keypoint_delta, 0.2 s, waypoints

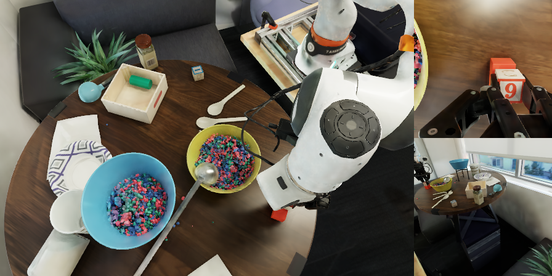R 176 629 158, 3 100 0, 92 -3 -38, 29. Camera 676, -1 89 45, 100 1 0

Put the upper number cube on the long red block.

R499496494518498488465501510
